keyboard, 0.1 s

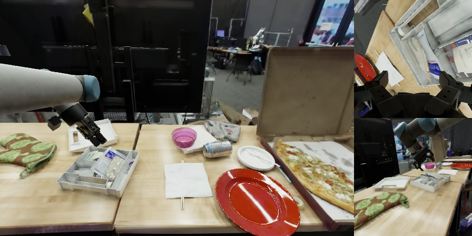R -272 387 517, 61 77 -17, -58 58 57, 85. Camera 518, 1 47 88, 100 -3 0

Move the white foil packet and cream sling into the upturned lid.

> a6 f3 w1 k2 q3
